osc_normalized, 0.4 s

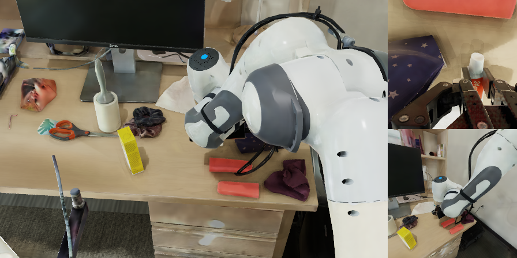R 713 72 40, 23 -20 -95, 19 97 -16, 21. Camera -137 266 936, 70 -10 -71, -14 -99 0

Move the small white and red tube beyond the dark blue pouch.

[0.423, -0.249, 0.095, 0.001, 0.003, -0.248, 1.00]
